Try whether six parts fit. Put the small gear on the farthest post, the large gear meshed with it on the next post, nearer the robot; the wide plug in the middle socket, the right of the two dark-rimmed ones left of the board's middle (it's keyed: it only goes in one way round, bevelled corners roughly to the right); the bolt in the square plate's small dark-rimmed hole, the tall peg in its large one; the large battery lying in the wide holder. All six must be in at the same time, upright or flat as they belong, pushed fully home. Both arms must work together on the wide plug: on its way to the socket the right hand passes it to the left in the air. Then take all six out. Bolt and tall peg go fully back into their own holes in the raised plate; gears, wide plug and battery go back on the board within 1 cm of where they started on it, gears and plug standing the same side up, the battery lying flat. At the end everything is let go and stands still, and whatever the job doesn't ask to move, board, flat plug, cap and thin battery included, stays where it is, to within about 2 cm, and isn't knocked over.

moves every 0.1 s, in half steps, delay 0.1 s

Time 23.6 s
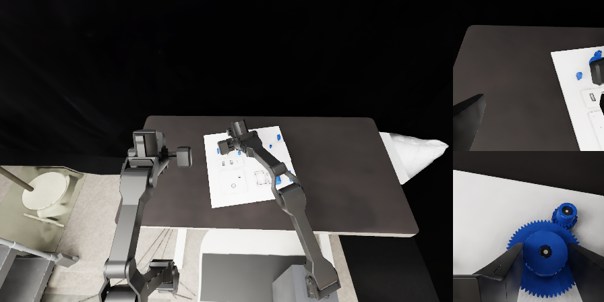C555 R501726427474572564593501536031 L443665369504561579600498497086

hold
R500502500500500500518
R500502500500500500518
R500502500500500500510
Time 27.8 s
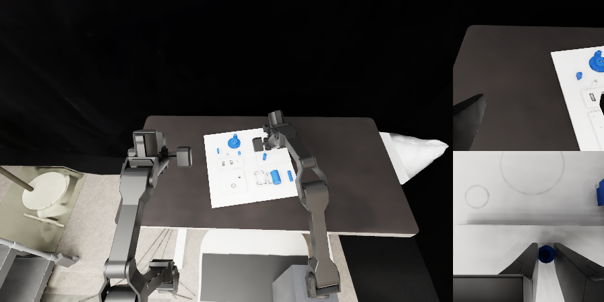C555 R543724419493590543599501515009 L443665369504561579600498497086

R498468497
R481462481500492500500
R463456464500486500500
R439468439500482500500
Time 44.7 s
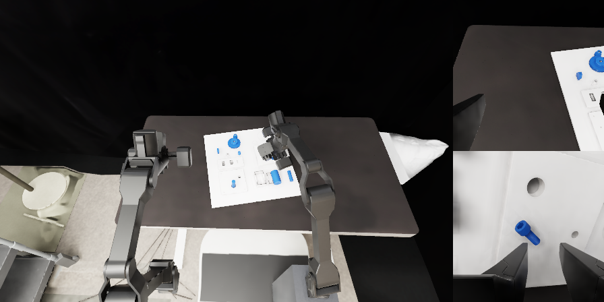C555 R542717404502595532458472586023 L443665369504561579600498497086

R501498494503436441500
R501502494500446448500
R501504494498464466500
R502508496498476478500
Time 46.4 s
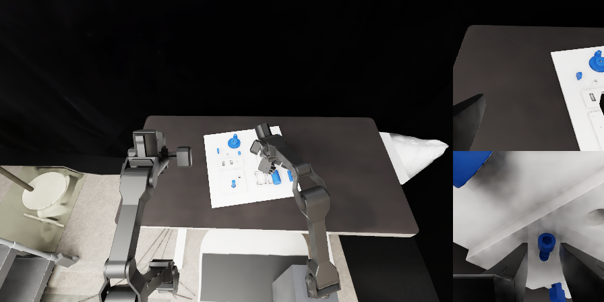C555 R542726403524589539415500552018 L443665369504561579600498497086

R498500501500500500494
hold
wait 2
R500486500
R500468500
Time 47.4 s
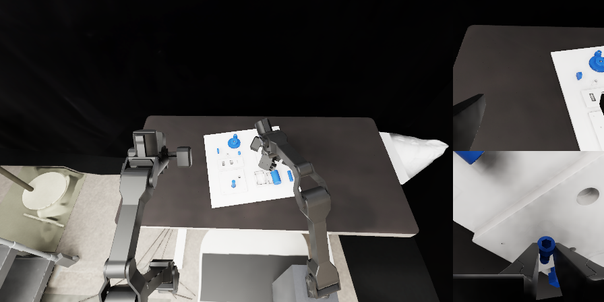C555 R542719403524589539415500553009 L443665369504561579600498497086

R483506499510518515500
R473508498512524523500
R465508496519534535500
R457510496522540543500
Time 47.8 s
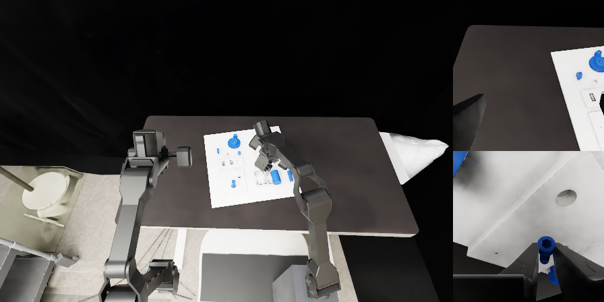C555 R539720403520588543424486563009 L443665369504561579600498497086

R451510493523548552500
R444508490523552559500
R441508485521556567500
R441506480519558573500
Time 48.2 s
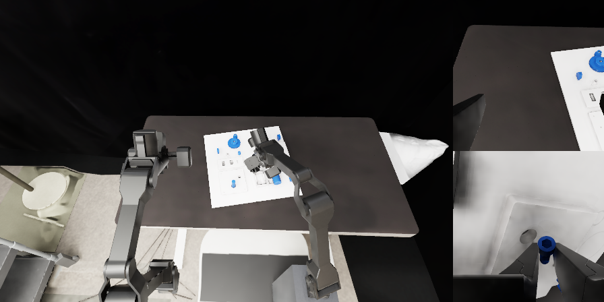C555 R528721401503584555468449580009 L443665369504561579600498497086

R439500474515558578500
R439502467510556581500
R443496462505552584500
R446496458501548584500
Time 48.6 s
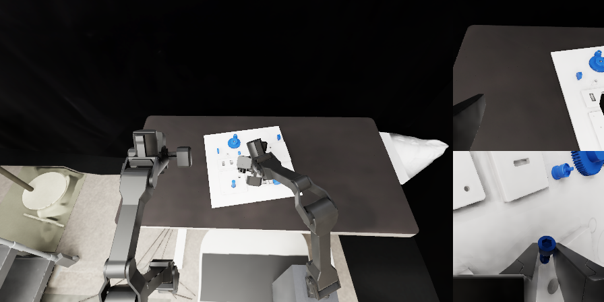C555 R517722395484575565532442575009 L443665369504561579600498497086

R452490457496542580500
R456492457493536575500
R465492458490530567500
R470488460491526562500
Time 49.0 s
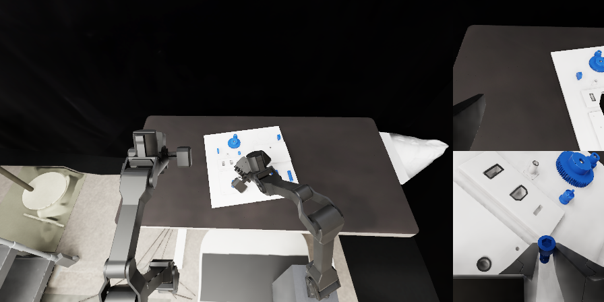C555 R510721387468565569572469563009 L443665369504561579600498497086

R476490465491520550500
R481492469490516541500
R487494480494510528500
R492496486496506517500
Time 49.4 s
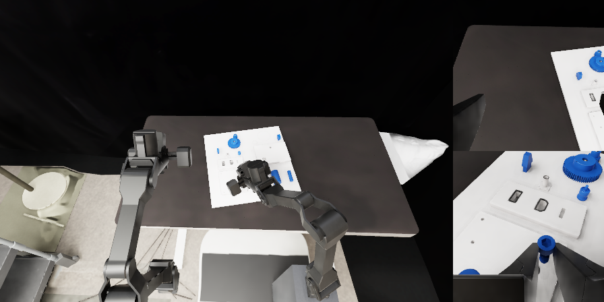C555 R506719380458557571586501551009 L443665369504561579600498497086

R494508494498502508500
R498522497
R499520498
R500506500
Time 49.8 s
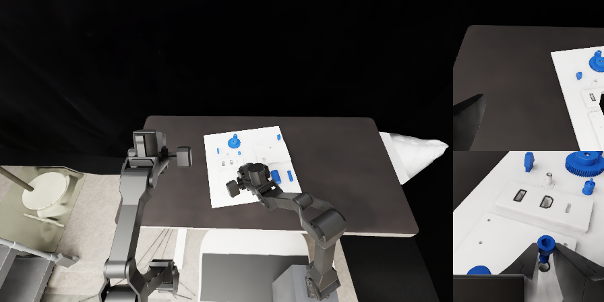C555 R506722380457556571587504550009 L443665369504561579600498497086

hold
hold
R499506498493500493500
R499510498486500485500
R500510500489500490500
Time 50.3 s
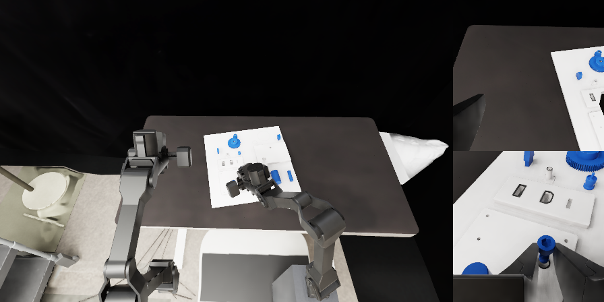C555 R505723380458559569587503550009 L443665369504561579600498497086

R503508501
R502508499
R502508499
R500504500
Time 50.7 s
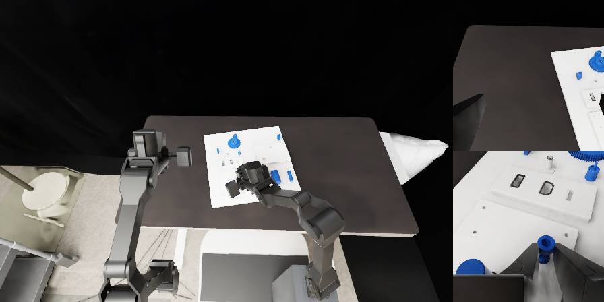C555 R506724380460562567587502550009 L443665369504561579600498497086

R498504501
R500506500504500502500
R500506500509500504500
R501506497
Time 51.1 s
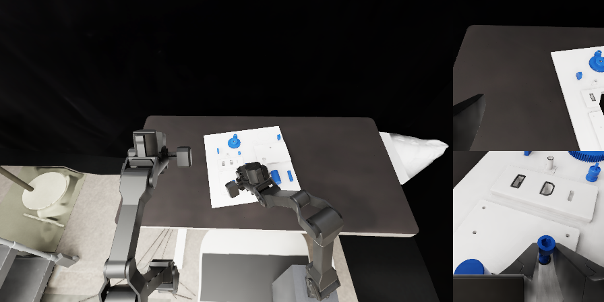C555 R505725380459561568587502550009 L443665369504561579600498497086

hold
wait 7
R500502500
R500506500503500501500
R500508500504500502500
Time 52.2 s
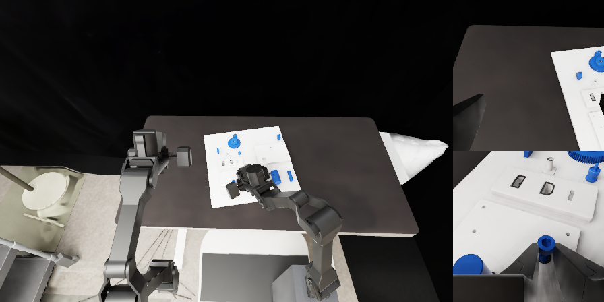C555 R506725380459558570587502550009 L443665369504561579600498497086

R500506500506500501500
hold
hold
R501500502500500500516
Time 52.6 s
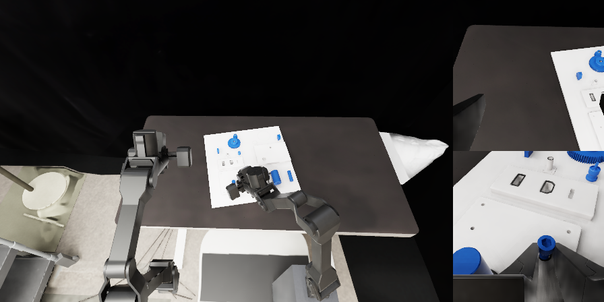C555 R506726380458556571586501550009 L443665369504561579600498497086

R500500500500500500516
R500500500500500500511
hold
hold
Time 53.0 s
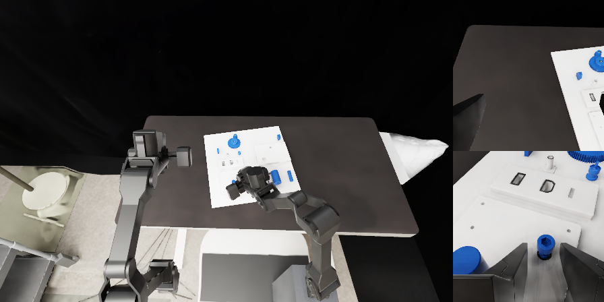C555 R506727379458557571586501550024 L443665369504561579600498497086

hold
R500482500 L518500506497498499460
R498466501 L532500510493498497460
R516458518504504502500 L562502520486496497460
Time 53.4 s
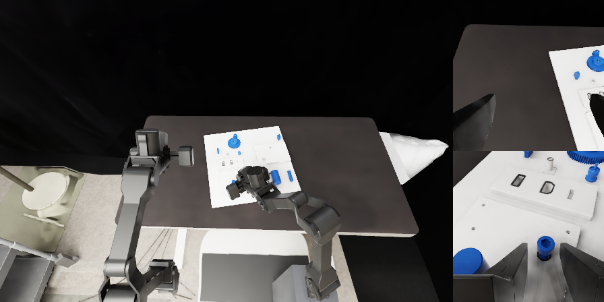C555 R506724379458557571586501550024 L447665370504563578600497497049

R534462535506508501500 L584506528483494496480
R564476564508514502500 L603512533481490496500
R580488582509516504500 L611518534478490495500
R590496592509516504500 L613528533476490496500
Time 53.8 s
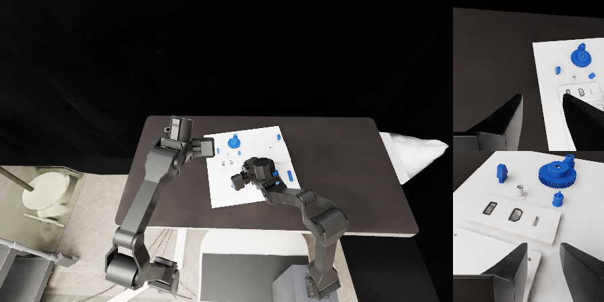C555 R514719388463553576590500544024 L464667375502572570600495502029

R588494591512516504500 L609534536476490496500
R588496591512516504500 L606548533476490496500
R588496591512516504500 L601558534476490496500
R588496591511516503500 L589576529476488499500
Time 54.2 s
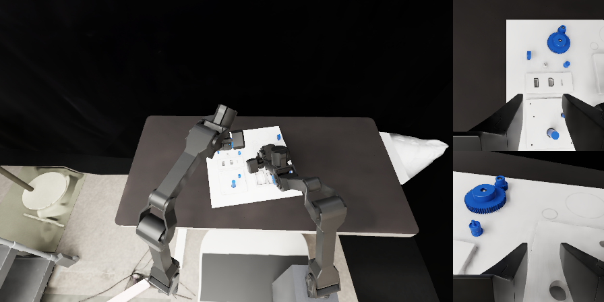C555 R535718409472545585595500532024 L489677382499583555599494511029

R589496590511516503500 L580586526476488499500
R581496584510514505500 L563602522477490498500
R578498579510512505500 L551608518477490498500
R554504556508510505500 L533610512478490499500
